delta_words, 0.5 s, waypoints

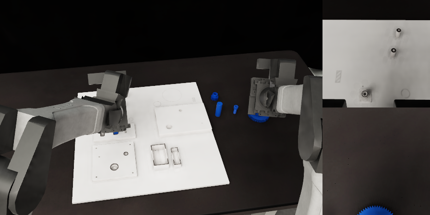R 295 677 652, 9 66 75, 99 0 -11, 49. L -125 672 586, -10 69 72, 99 -1 14, 9. Camera 706, 0 71 70, 100 0 0

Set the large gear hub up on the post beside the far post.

R tipaway 0 close 49 L left 1 up 1 near 1 tipnear 1 open 23
